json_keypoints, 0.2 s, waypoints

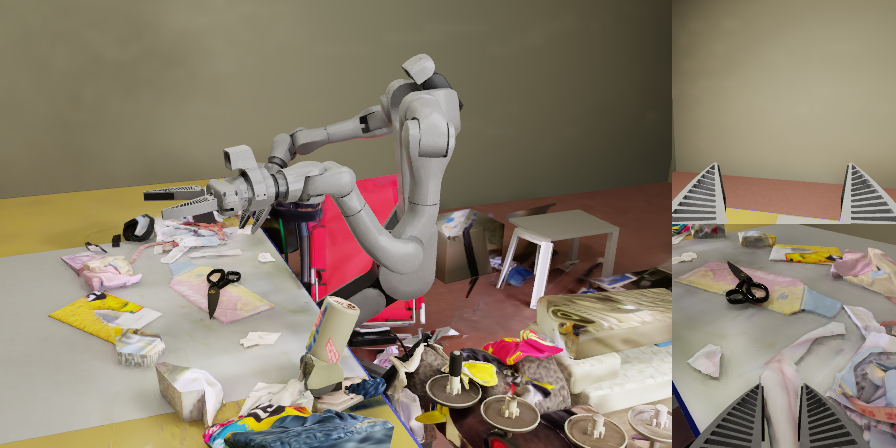R 217 -290 59, 37 68 -63, 88 -48 0, 35. L 341 483 398, 90 43 0, 43 -90 0, 119. Base. Camera 89 1746 810, -7 -94 -34, -100 8 0
{"right": {"points": [172.0, -372.5, 134.1, 192.6, -277.2, 59.0, 241.1, -303.4, 59.2]}, "left": {"points": [232.9, 432.0, 397.3, 371.0, 420.6, 397.4, 311.7, 546.0, 397.7]}, "base": [0.0, 0.0, 0.000]}

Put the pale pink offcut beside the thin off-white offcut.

{"right": {"points": [161.9, -302.5, 130.9, 184.1, -207.6, 56.4, 229.8, -232.2, 56.7]}, "left": {"points": [232.5, 432.0, 397.9, 370.6, 420.6, 397.4, 311.2, 546.0, 397.9]}, "base": [-0.7, -0.6, 0.001]}
